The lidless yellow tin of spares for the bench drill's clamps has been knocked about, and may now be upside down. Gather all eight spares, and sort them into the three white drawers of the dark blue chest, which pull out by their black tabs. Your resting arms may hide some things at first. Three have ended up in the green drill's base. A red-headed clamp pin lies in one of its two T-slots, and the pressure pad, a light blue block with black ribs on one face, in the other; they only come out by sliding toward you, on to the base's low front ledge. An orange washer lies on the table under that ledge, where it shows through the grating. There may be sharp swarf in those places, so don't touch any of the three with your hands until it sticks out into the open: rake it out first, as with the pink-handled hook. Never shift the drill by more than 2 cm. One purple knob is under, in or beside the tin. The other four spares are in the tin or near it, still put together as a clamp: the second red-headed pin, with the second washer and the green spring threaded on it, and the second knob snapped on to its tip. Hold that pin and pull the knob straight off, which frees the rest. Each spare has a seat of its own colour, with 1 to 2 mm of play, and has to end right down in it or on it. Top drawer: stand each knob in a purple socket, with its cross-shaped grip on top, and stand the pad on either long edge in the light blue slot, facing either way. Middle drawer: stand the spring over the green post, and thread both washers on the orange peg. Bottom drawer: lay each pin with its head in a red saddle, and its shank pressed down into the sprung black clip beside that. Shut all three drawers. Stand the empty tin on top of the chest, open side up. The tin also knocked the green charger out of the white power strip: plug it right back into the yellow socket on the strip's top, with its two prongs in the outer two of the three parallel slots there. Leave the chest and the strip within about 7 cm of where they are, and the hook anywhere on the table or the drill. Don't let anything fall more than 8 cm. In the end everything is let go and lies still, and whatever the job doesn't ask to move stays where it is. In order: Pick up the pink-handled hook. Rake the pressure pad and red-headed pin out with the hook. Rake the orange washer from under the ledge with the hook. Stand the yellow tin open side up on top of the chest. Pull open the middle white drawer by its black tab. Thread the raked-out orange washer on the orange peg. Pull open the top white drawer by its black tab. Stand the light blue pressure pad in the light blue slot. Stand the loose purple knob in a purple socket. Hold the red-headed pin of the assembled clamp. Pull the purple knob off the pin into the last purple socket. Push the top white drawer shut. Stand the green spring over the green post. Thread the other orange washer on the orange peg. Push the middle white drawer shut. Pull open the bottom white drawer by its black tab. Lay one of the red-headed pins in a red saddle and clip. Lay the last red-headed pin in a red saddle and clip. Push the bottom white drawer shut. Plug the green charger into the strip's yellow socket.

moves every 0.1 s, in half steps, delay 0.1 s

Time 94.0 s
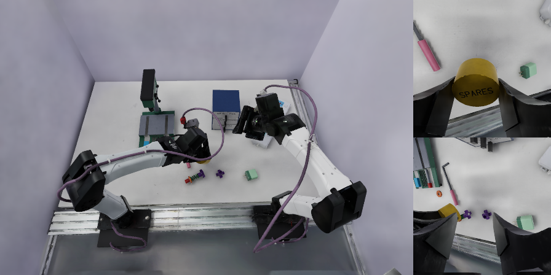C559 R532683372460576551587549495058 L497705358535573558591459496064

R406466496466478558510 L489390566553504444490
R404462497467478560506 L488384564554506442490
R403458503470478561511 L489378562555506443490
R403456503471478562507 L487374558557508442490
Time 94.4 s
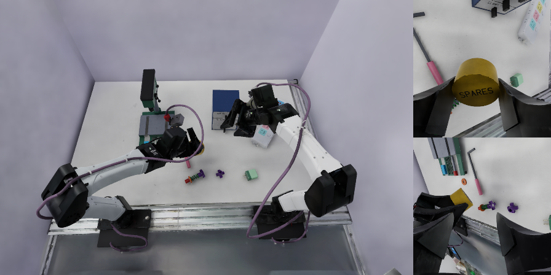C559 R520680374440571536574567492069 L491699365546555570582444490064

R403456504472478564511 L485372555557508442490
R403454504472478564507 L481370552560508443490
R403452503474478563505 L479366549561508442490
R405452503474476563500 L479362544562510444490
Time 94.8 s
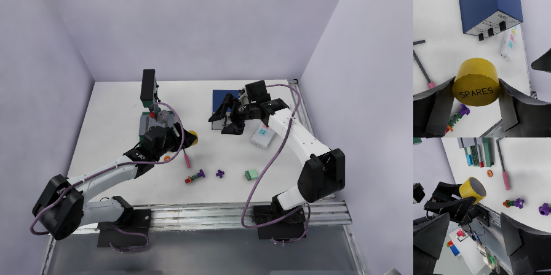C559 R509678377423559525556581483080 L484693372553533578570431481064

R428454495483480551500 L492372530555510455490
R432462490484478548500 L493370525553510456490
R440468488484480544500 L495378519550512458490
R441480485483478542500 L484392521546510460490
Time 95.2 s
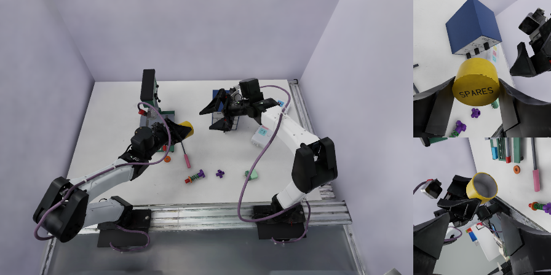C559 R499673381411542519539590480080 L481684377558511581558425468064

R457496481483480530500 L488410516537506468490
R467502478484480528500 L500418504532508475490
R473502476486482524500 L507424496529508481490
R473506476485482522500 L507434496524506486490
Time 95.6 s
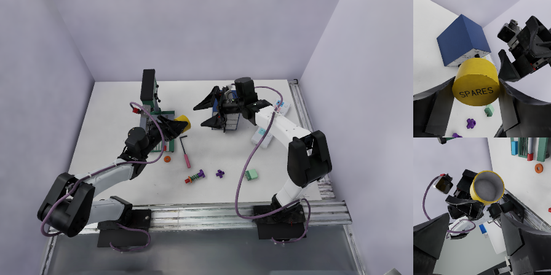C559 R493671382406532514528593477080 L479679379559500581551423462064

R473514474486482520500 L503446498521504488490
R475514473485482518500 L503450498517504490490
R478514473487482517500 L502456499516504491490
R481512474487484517500 L500464500512502493490
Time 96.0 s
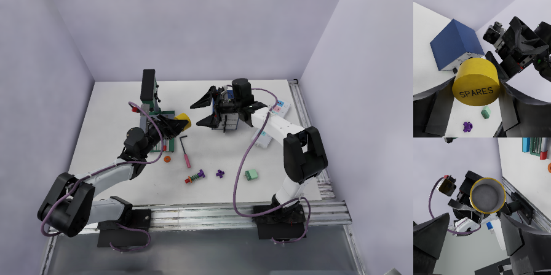C559 R489671383404525511521594474080 L480676379560495580549423458064

R486514471489484513500 L498470501510500494490
R492514470492486509500 L498478501507500496490
R497514470492486507500 L498486501
R498516469493486504500 L498492501
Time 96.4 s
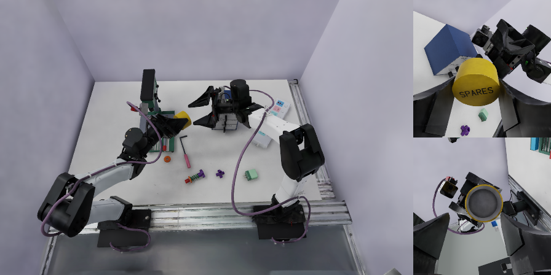C559 R487670384403520510517595473080 L480673379561490579546424454064

R500520468492486502500 L499496503
R500522468492486502500 L501496502
R500520472494488501500
R499512482496492500500
